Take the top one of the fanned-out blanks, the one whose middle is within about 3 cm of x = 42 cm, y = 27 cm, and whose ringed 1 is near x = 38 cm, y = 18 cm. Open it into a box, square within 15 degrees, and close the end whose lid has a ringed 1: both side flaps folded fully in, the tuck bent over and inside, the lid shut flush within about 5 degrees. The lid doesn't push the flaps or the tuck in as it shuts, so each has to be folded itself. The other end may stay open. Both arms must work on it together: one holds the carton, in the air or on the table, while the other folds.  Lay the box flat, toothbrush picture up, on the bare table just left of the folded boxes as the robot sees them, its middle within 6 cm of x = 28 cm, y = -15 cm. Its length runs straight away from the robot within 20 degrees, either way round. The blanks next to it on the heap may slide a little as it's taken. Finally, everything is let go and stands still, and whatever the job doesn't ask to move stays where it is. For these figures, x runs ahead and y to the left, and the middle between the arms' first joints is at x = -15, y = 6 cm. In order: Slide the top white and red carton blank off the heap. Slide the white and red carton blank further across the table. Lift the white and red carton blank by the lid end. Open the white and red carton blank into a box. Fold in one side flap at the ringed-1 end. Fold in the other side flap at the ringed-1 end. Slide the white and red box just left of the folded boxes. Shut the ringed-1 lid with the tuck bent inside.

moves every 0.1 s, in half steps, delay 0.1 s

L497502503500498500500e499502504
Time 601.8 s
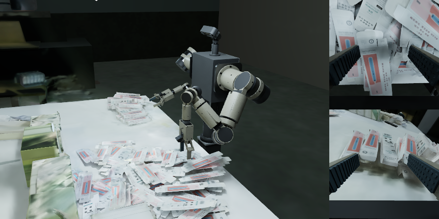C520 R474691803413538470458473587076e605651844 L528689586500600502466498594077e572653575

L483508513501490503500e493506513
L467514528502480505500e486510522
L454520541504470506500e480514533
L441524551506464506500e476516543
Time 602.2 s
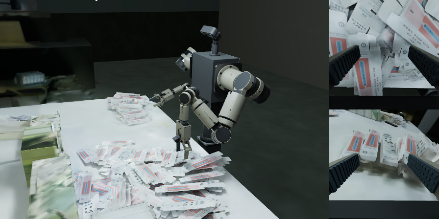C520 R474691803413538470458473587076e605651844 L522691590497600503455496589077e570654579

L434524561507460509500e473516552
L426524569507456511500e470516559
L422522576507454511500e470514566
L422518581509452512500e469510570
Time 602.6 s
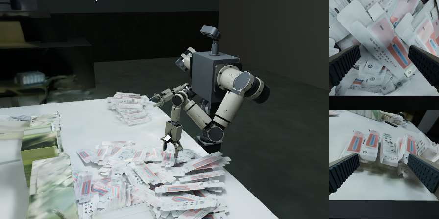C520 R474691803413538470458473587076e605651844 L504697606486599506426486565077e564658593

L422512583509452512500e472508573
L423504585508456513500e474504573
L427496585509458516500e479502571
L434492578509462516500e482498568
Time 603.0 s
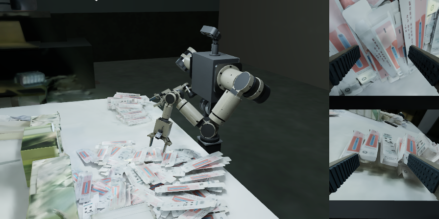C520 R474691803413538470458473587076e605651844 L488698622475597505411475537077e558659606

L442488573508468513500e484496562
L451484565508472513500e488494553
L460482554508478513500e492494542
L471486539506484508500e495494532
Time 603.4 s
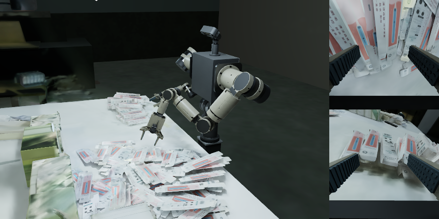C520 R474691803413538470458473587076e605651844 L475694639461592504409461511077e555658619

L486492522503492503500e495496520
L495496509e500500506
hold
hold
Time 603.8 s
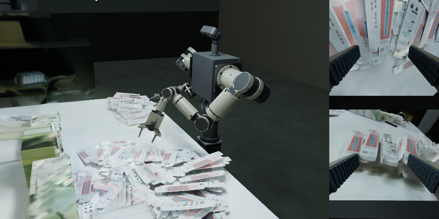C520 R474691803413538470458473587076e605651844 L473693642460592503409460507077e555658623

hold
hold
L501508509497498514482
L500516517495498526482
L506518513497500516487
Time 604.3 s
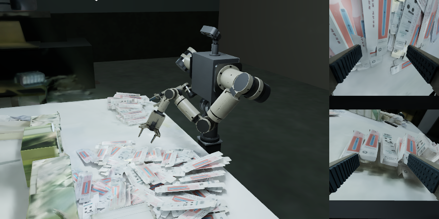C520 R474691803413538470458473587076e605651844 L472694643450587501414450507061e558662622

L507514511497500514481e525526477
L502514513495500520483e533532478
L502516511494500517488
L504516512497498516482
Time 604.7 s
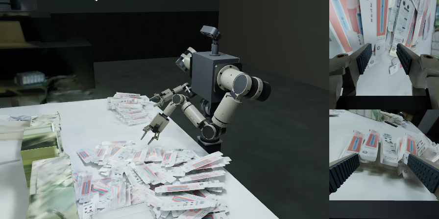C520 R474691803413538470458473587076e605651844 L472696646441580499420441509043e565669620

L504514512497498516483
L504514512497500514489
L503512510498500512500e539526522
L504510508499500510494e541524529
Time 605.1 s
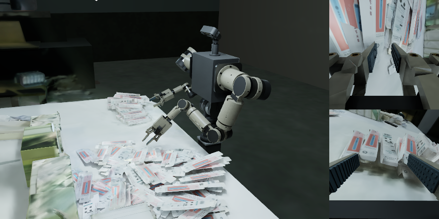C520 R474691803413538470458473587076e605651844 L473699648431572496428432510025e573674621

L506510508499500510494
L504510508497500509500
L502510507497500508500
L502508505499500508500e531514526
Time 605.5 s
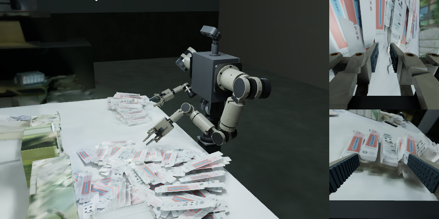C520 R474691803413538470458473587076e605651844 L473700650425566495434426511020e580679624

L502506505500500506500e533514533
L504508506499498504500
L503506503499500504500
L501506504499500504500
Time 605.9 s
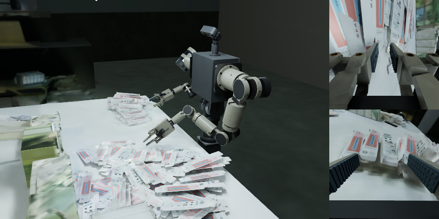C520 R474691803413538470458473587076e605651844 L473701651422562494437423511020e585681628

L501504503498500506500e521506518
L502504505501500504500e524508521
L503506503499498504500
L501504503
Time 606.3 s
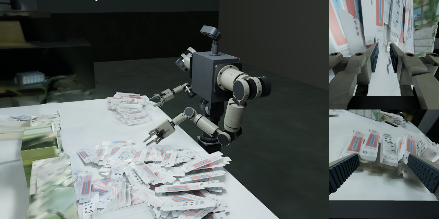C520 R474691803413538470458473587076e605651844 L473702651419559493441420512020e589682630

L501506504501500504500
L501504504
L503506503499500504500e520504516
L501504503e521504518
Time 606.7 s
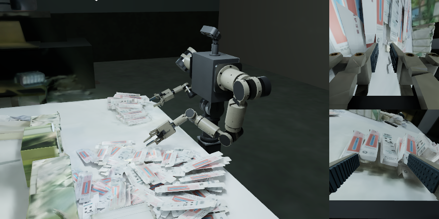C520 R474691803413538470458473587076e605651844 L473702652417556493444418512020e591683631

L503506503499500504500
L501504503
L501506503499500502500
hold
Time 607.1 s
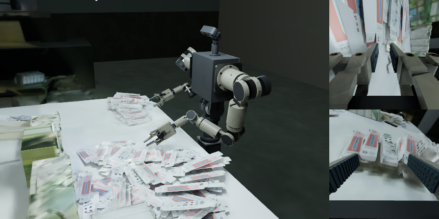C520 R474691803413538470458473587076e605651844 L473703653416554492446417513020e594684633

hold
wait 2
L501506503500500506500
L501510504500502511500
L501516504499502508500
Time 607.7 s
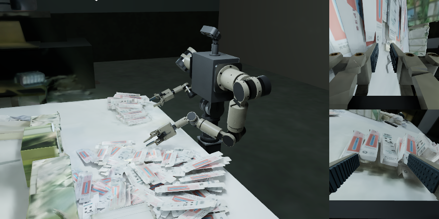C520 R474691803413538470458473587076e605651844 L473704653414550493449415513020e596684632

L501516504499502510500
L497512503e517502510
L494512498e507500517
L494508500
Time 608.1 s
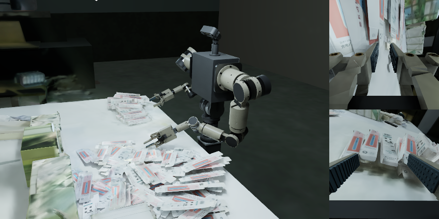C520 R474691803413538470458473587076e605651844 L472707654411546494454412514020e599685632

L494506500
L490504499
L487502500
L489502500
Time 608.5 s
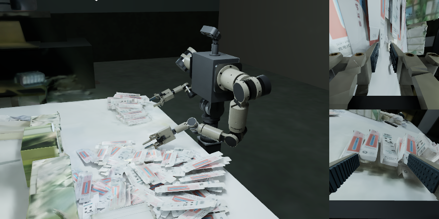C520 R474691803413538470458473587076e605651844 L471708654411546494454412514020e598685632

L489502500
L489502500
L489502500
L494500500500500500481
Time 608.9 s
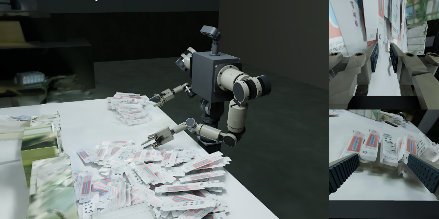C520 R474691803413538470458473587076e605651844 L468709654411546494454412514020e597684633

L500498500500500500481
L500498500500500500491
hold
hold
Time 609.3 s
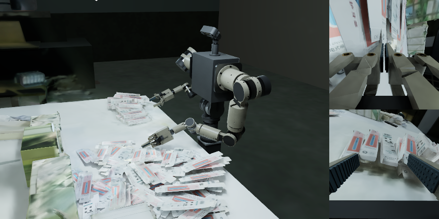C520 R474691803413538470458473587076e605651844 L468709654411546494454412514002e596684633

hold
L500496500
L500492500
L500486500504498499499
L500480500510498501499
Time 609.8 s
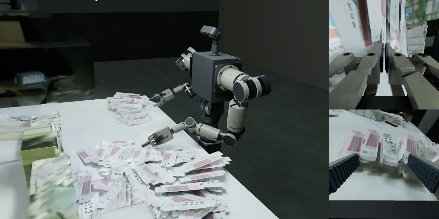C520 R474691803413538470458473587076e605651844 L468707654411546494454412513002e596684633

L499478502510500501499
L500480500511500500499
L500478500511500500499
L500480500510498501499
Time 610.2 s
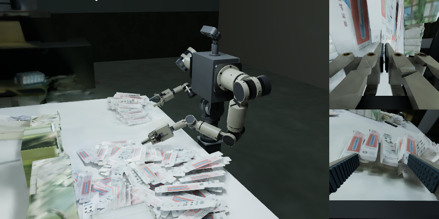C520 R474691803413538470458473587076e605651844 L468702654411546497454411505002e596684633

L500488500506498502499
Le496500492
Le494500492
hold
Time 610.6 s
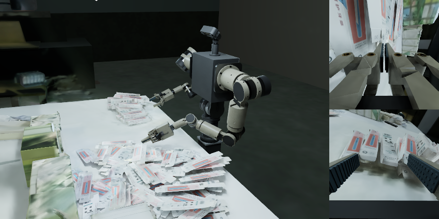C520 R474691803413538470458473587076e605651844 L468700654411545498455411502002e595684632

hold
hold
R495500490 L504494508504506499499
R491498478 L508488513509510499499
